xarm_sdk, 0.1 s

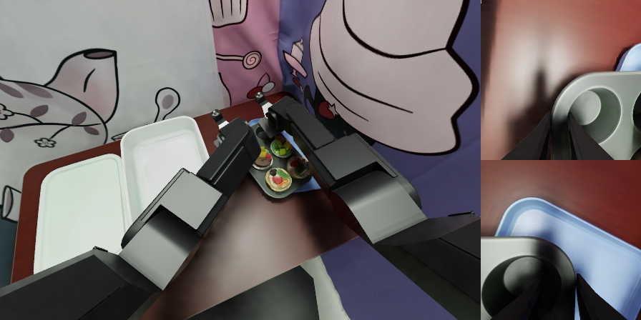R 685 -80 40, 38 2 -93, 54 -82 20, 34. L 598 49 53, 37 3 -93, 54 -82 18, 18. Base. Camera 218 26 628, 50 1 -86, 0 -100 -1
right.set_servo_cartesian([685.0, -79.7, 39.8, 167.8, -18.6, 37.6])
right.set_gripper_position(287)
left.set_servo_cartesian([598.3, 49.3, 52.7, 168.8, -18.6, 36.7])
left.set_gripper_position(151)
base.move(0.0, 0.0, 0.0)

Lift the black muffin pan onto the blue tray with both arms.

right.set_servo_cartesian([682.1, -80.9, 42.2, 167.8, -16.9, 37.5])
right.set_gripper_position(294)
left.set_servo_cartesian([597.2, 46.7, 52.3, 168.6, -18.1, 37.4])
left.set_gripper_position(0)
